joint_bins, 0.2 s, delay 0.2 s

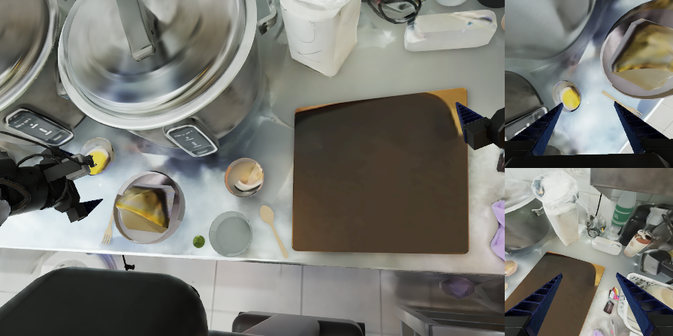R joints 4 -72 -34 -108 -93 64 -108, 441 -414 267, 75 31 -58, 39 -92 1, 103. L joints 12 81 14 -122 76 66 128, 338 382 108, 36 -14 -92, -86 -43 -27, 102. Camera 158 -197 851, 26 24 -93, 6 -97 -23

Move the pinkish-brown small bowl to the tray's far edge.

128 128 128 128 128 128 128 255 131 129 129 128 130 125 130 255
